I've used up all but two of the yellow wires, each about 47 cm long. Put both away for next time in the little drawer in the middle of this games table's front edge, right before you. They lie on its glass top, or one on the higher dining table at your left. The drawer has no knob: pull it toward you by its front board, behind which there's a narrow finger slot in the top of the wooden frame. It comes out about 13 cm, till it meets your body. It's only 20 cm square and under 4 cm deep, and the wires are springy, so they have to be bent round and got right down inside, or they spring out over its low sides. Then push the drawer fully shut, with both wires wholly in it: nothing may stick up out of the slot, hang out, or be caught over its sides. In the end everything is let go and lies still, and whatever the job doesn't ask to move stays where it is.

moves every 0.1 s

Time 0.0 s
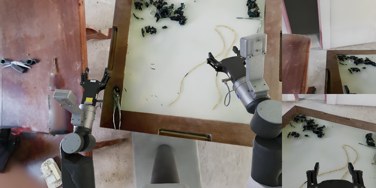C579 R550636300486558581598497519071e573630174 L438637290507528596600500493071e437627146

R498505486499493499495
R495510471498487498495
R500511473498489497500
R499512472497488498494
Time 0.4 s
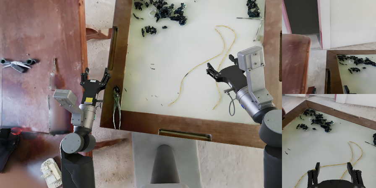C579 R548639291475559577594496534065e582626167 L438637290507528596600500493071e437627146

R497512468497486498495
R500511473498489497500
R498512472498488497494
R496513467497486498495
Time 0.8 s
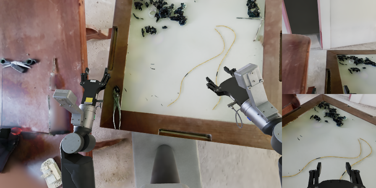C579 R546643280463561570586495551058e592619159 L438637290507528596600500493071e437627146

R499512472497489498500
R499512472497488498494e524475485
R496512467497485498494e525471485
R499512472497489497500
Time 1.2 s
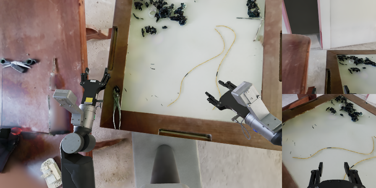C579 R545647269452565560575495566052e601609153 L438637290507528596600500493071e437627146

R498512472498489497494
R496512467498485498495
R498512472497488498500
R500513472497489497494
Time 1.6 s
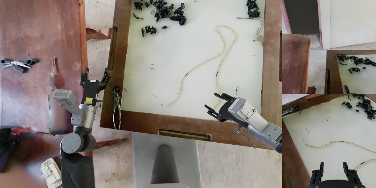C579 R543650259445567550564495577047e606602150 L438637290507528596600500493071e437627146

R497513467497486498495
R499512473497489498500
R500512473497489497494
R497512467498486498495
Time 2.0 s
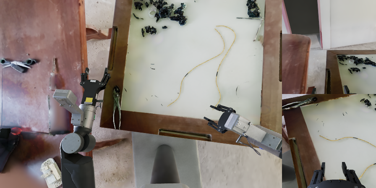C579 R541654247438569537547495588039e610595148 L438637290507528596600500493071e437627146

R498511473498489498500
R499512472497489498494
R497512468497485498494
R498511473497488498500
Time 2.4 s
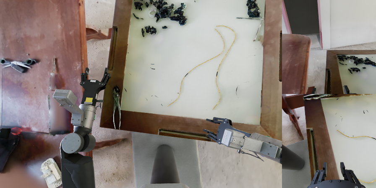C579 R540658235434572523530497595032e614590148 L438637290507528596600500493071e437627146

R498512473498489498495
R497513471498488498495
R497512472497489498500
R496512479498493499500
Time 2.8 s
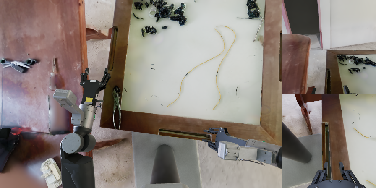C579 R539663225434574512516498599028e616587149 L438637290507528596600500493071e437627146

R496512485499496499500
R496511488
R497509490499498500500
R498507491
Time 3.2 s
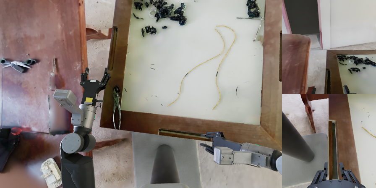C579 R537666221434574509512499599028e616586149 L438637290507528596600500493071e437627146

R499506493
R498506494500499500500
R498506494
R498506494499499500500
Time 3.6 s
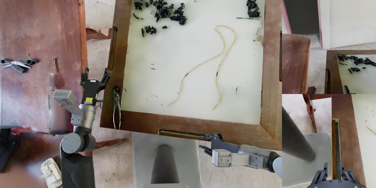C579 R537668219434574508511499599028e616586149 L438637290507528596600500493071e437627146

R498504496
R499502498
hold
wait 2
R500503501
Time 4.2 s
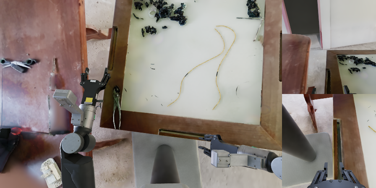C579 R536669218433574507511500599028e616587149 L438637290507528596600500493071e437627146

R499506501
R498507501
R498507501
R498507501
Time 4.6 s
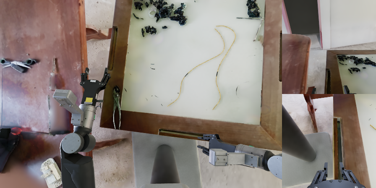C579 R536672218434574507510500599028e616588150 L438637290507528596600500493071e437627146

R499505501
R499505501
R499506501
R499507501
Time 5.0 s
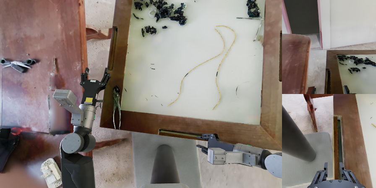C579 R535675218434574507510500599028e615589151 L438637290507528596600500493071e437627146

R499506501
R499506501
R500507501
R500506501
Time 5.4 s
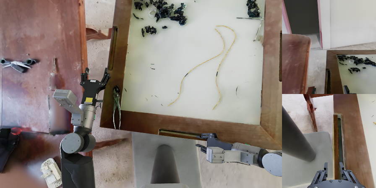C579 R535677218434574507510500599028e615591151 L438637290507528596600500493071e437627146

R500506501
R499507500
R500506500
R500503501
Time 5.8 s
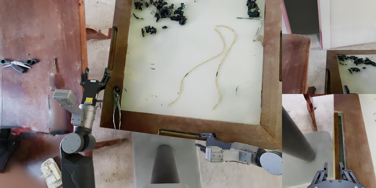C579 R535679218433574507510500599028e614592152 L438637290507528596600500493071e437627146

hold
hold
hold
hold
R500500501500501500483
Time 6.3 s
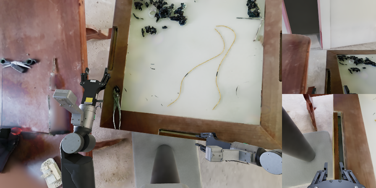C579 R535679219433574507511500599025e614592152 L438637290507528596600500493071e437627146

R500500503500501500483
R500500503500500500486
R500500501500500500495
R499500493
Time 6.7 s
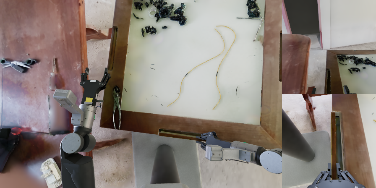C579 R535679219434574508511500599011e614592151 L438637290507528596600500493071e437627146

R498500486
R497500472
R496500463
R497500472
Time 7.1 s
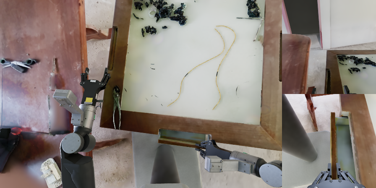C579 R534679210434574509511499599011e614587146 L438637290507528596600500493071e437627146

R497500472
R497500470
R497500470
R498500474
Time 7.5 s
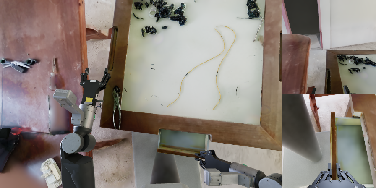C579 R533679201434574508511499599011e613582142 L438637290507528596600500493071e437627146

R498500478
R498500481
R499500485
R499500488
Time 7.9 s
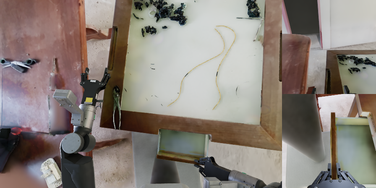C579 R532679195433574508511499599011e613579139 L438637290507528596600500493071e437627146

R500500491
R500500492
R500500491
R500500491
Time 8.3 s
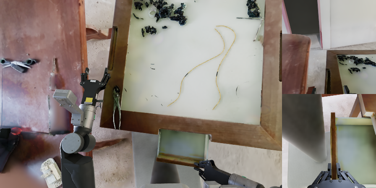C579 R532679192433574508511500599011e612577138 L438637290507528596600500493071e437627146

R500500491
R500500494e495499494
R500500497e496500495
hold
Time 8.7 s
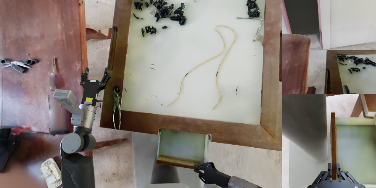C579 R532679190433574508511500599011e611576136 L438637290507528596600500493071e437627146

hold
hold
R501500500500500500513
R501500500500500500513
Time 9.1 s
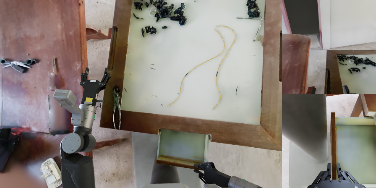C579 R532679190433574508511500599017e611576136 L438637290507528596600500493071e437627146

R500500500500500500510
hold
hold
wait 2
R507491500
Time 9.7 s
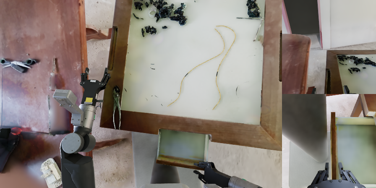C579 R532679190433574508511500599023e611576136 L438637290507528596600500493071e437627146

R515482500
R518480510496502497500
R518482519493504495500e496498494
R513484531493505495500e494514496
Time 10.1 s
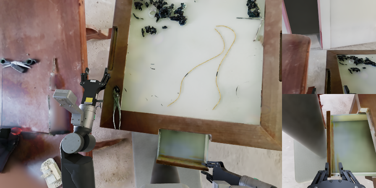C579 R539672194437578504515508599023e612572136 L438637290507528596600500493071e437627146

R511488539493508494500
R508489539495507495500
R504490538496508495500
R502492540497511495500
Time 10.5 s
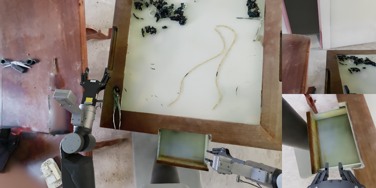C579 R543669207444583503529516594023e613580140 L438637290507528596600500493071e437627146

R499492533499509496500e499523511
R498493533499510496500e498525512
R497493537498512496500
R496493532500510497500
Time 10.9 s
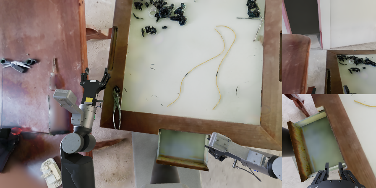C579 R543667220451587508545517588023e612590146 L438637290507528596600500493071e437627146

R497493533501510496500
R497494535499513495500
R496493530500509496500
R495493531501510496500
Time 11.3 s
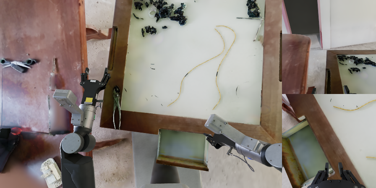C579 R543666231459590513559515579023e611599154 L438637290507528596600500493071e437627146

R497494536500514494500
R496493529501510497500
R496493530501509496500
R500496534498513493500e536468574
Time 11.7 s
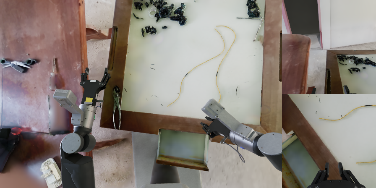C579 R539664241463591519569514571023e611603164 L438637290507528596600500493071e437627146

R506498531498513491500e531469570
R511498536496518489500e517482567
R513499542496522488500e502498562
R511500543496525489500e491511552
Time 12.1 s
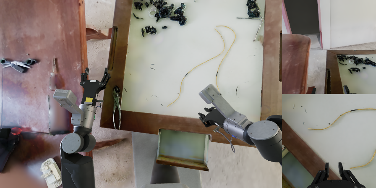C579 R539663250472593522581511558023e615601180 L438637290507528596600500493071e437627146

R507501541497527492500e485515545
R502502538497527494500e483516540
R499502534498525496500e482514536
R496501531500521498500
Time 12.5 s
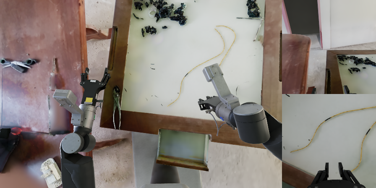C579 R541665263487596526596506526023e610605194 L438637290507528596600500493071e437627146

R495501527500518499500
R494502525499518499500e489500531
R493501525500519499500e499481542
R498500527501518498500
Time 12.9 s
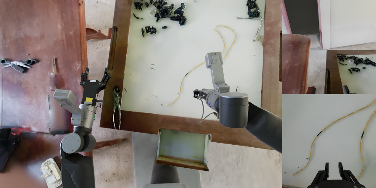C579 R538667271495596527600506499023e606604206 L438637290507528596600500493071e437627146

R499499528501517498500
R499500527500518498500e493470544
R498499528501518497500e489470544
R499498530501518497500
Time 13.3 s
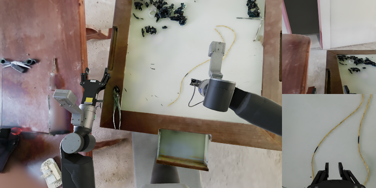C579 R537668280504597526596504472023e602595222 L438637290507528596600500493071e437627146

R497499528501518498500
R497501526500518499500
R496503523499518499500
R498502515500511499500
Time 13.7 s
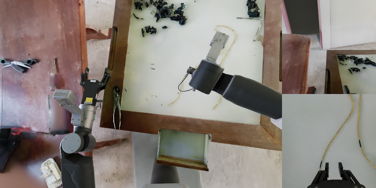C579 R536670288510597523587502450023e595590232 L438637290507528596600500493071e437627146

R498502512500509499500
R498504511499511500500
R497504512499511499500
R498502507499506499500
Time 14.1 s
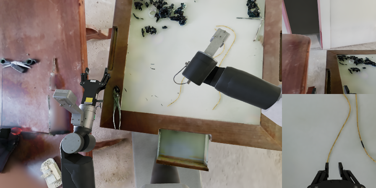C579 R535671293515597520578501438023e590588236 L438637290507528596600500493071e437627146

R499501506500505500500
R499502506500507500500
R498502507499508500500
R498502507499507500500
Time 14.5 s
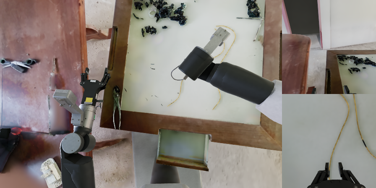C579 R534672295516597518572500431023e586588238 L438637290507528596600500493071e437627146

R499502508500507500500
R499502505499505500500
R499500502
hold
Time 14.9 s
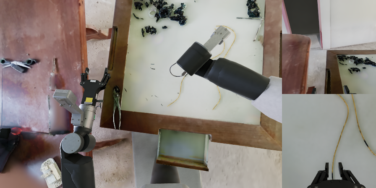C579 R534673297517597516569500427023e584588240 L438637290507528596600500493071e437627146

hold
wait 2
R500503500
R500506500
R500508500500499500500
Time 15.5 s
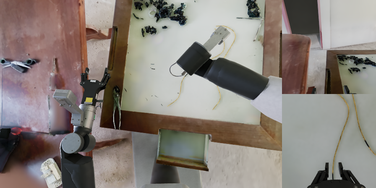C579 R534674297517597516569500427023e584588240 L438637290507528596600500493071e437627146

R501506499
R501506499e499511495
R501507500e499514493
R499509497499499500500
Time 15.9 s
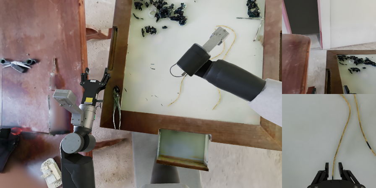C579 R534676297517597517569500428023e583591238 L438637290507528596600500493071e437627146

R500508498
R500506499
R500506499
R500505499e499510495
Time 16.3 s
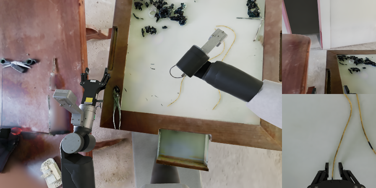C579 R534678297518597517570500428023e583593238 L438637290507528596600500493071e437627146

R500505500e499511494
R499506498
R500506499
R500500500
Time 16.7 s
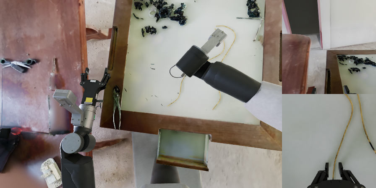C579 R534679297518597517570500428023e582594237 L438637290507528596600500493071e437627146

R500500500
hold
hold
R500501500500500500492
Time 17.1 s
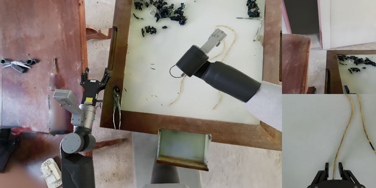C579 R534679297517597516570500428022e582595237 L438637290507528596600500493071e437627146

R500502500500500500492
R500502499500500500490
R500502499500500500495
R500502500500500500494
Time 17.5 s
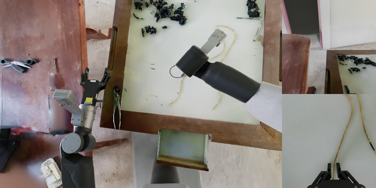C579 R534679297518597516570499428011e582595237 L438637290507528596600500493071e437627146

R500503500
R500502500
R499502500
R499502500500500500494
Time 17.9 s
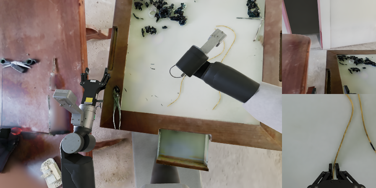C579 R534680297518597516570499428004e582596237 L438637290507528596600500493071e437627146

R500502499500500500494
hold
hold
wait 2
R499486497501497499499 L502503501496502502500
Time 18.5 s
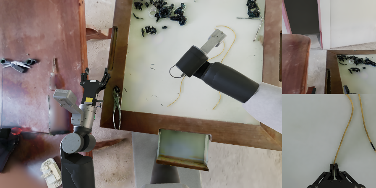C579 R534679296518597516570499429002e582595237 L438638290507530595600501493071e436627146

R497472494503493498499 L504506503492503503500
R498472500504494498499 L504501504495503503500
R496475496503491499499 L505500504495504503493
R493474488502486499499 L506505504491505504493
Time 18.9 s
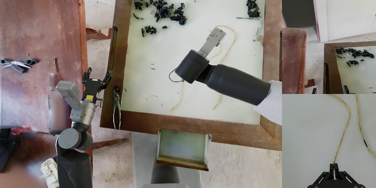C579 R532670293517596521578500437002e586586239 L440641291510540591599504488067e433628151

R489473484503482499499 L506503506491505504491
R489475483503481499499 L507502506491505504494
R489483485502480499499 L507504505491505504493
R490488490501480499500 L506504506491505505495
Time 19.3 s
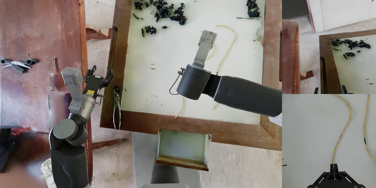C579 R528663287512595528592500461000e591581239 L442643292513553584598507480058e428629159

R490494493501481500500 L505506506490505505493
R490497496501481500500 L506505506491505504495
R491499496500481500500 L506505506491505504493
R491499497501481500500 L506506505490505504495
